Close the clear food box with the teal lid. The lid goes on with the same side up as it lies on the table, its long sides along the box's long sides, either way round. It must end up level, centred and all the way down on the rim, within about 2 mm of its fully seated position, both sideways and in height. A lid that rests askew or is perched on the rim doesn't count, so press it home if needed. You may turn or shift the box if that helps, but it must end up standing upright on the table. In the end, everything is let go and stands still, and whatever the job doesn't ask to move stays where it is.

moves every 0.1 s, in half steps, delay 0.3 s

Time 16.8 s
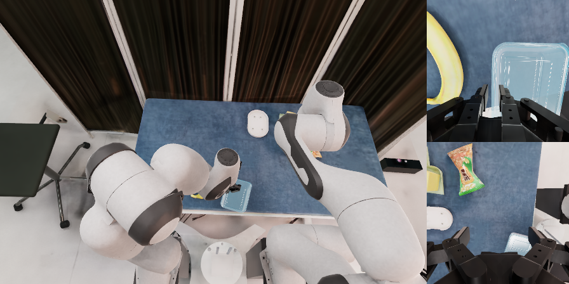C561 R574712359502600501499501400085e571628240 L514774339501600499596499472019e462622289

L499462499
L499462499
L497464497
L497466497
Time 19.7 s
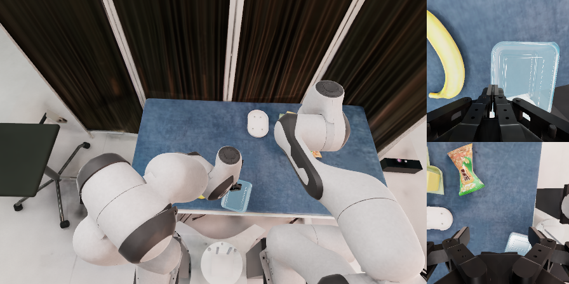C561 R574712359502600501499501400085e571628240 L515768337501600500596499472001e460621282

L554522494
L537528499
L524532503
L517530504
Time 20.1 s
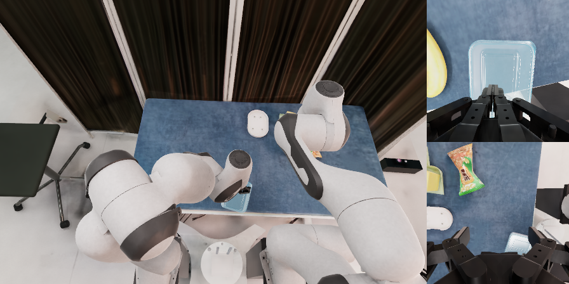C561 R574712359502600501499501400085e571628240 L524768335502600500596498472001e462622284

L511526506
L509524510
L508520512
L508516512
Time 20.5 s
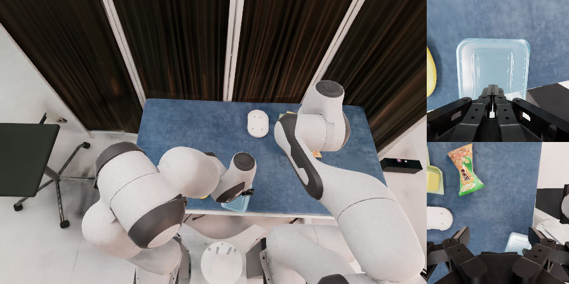C561 R574712359502600501499501400085e571628240 L527771333502600499596498472001e464623289

L508512512
L508508512
L506506513
L506506513
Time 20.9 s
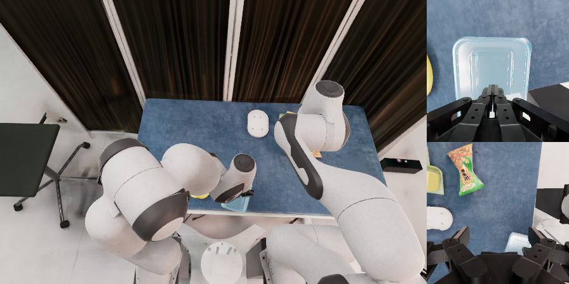C561 R574712359502600501499501400085e571628240 L527773333502600499596498472001e465624292

L507506510
L505506506
L501506501
L499506499
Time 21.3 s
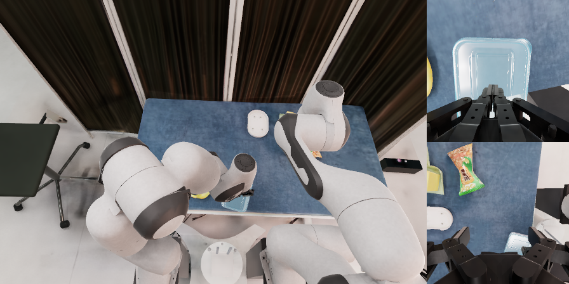C561 R574712359502600501499501400085e571628240 L528774334501600500596498472001e465624293

L496506496
L496506496
L496506496
L496506496
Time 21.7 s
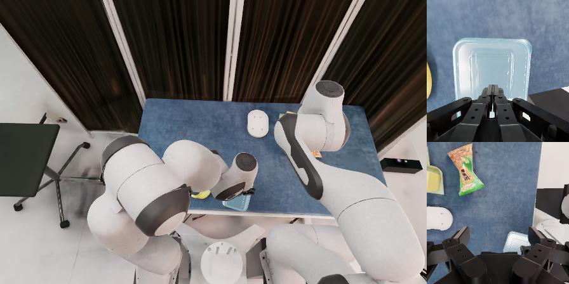C561 R574712359502600501499501400085e571628240 L528774335502600500596499472001e466624294

L496506496
L496506496
L496506496
L496506496
L496490496497500503540
L496476496497500503540
L495440491499500501540
L492406485499500501540
L488372475501502501540
L485346465506502500540
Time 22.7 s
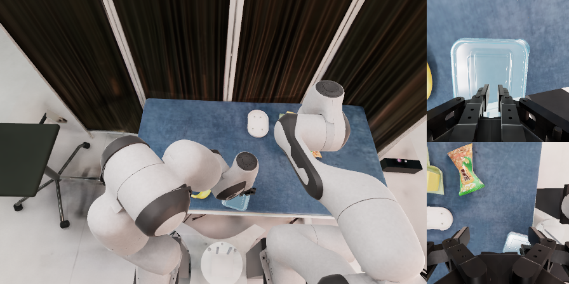C561 R574712359502600501499501400085e571628240 L529773335501600499596499472020e465624293

L481352455507502499534
L477368448506504497522
L477404451504504496510
L475434458
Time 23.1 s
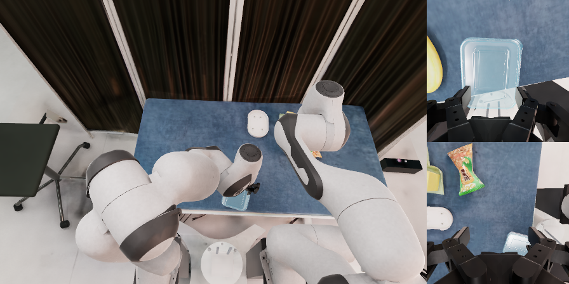C561 R574712359502600501499501400085e571628240 L529760334499600497596500473069e460622281

L477464466
L479482471
L483490475
L484492477
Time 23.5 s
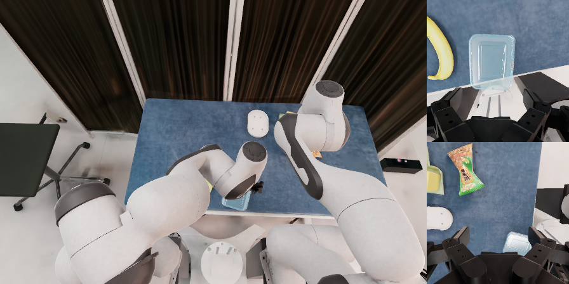C561 R574712359502600501499501400085e571628240 L528746331499600500596501472085e453621265

L487490477
L488490475
L490488480
L491484487
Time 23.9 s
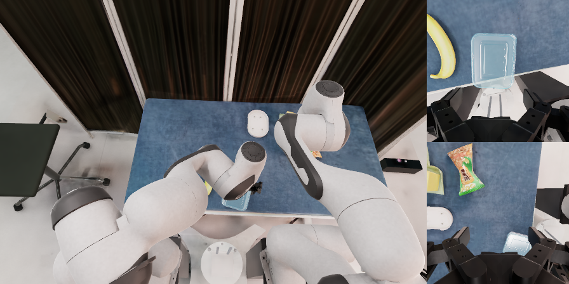C561 R574712359502600501499501400085e571628240 L527746330499600500596501472085e451621264

L495484494
L497488500
L501494501
hold
